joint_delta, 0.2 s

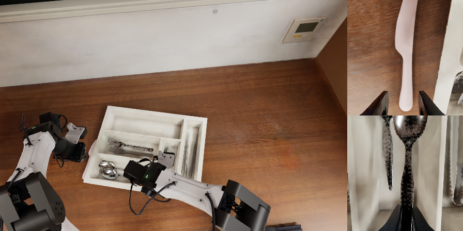R joints 57 107 73 -56 17 70, 227 7 64, 24 -15 -96, -25 -96 9, 10. L joints 15 111 81 -60 7 28, 348 327 65, 1 -12 -99, -20 -97 12, 30. Camera 59 -16 917, 45 -3 -89, -10 -99 -2

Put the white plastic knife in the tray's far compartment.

R492511463544499492496 L494519453535496490501
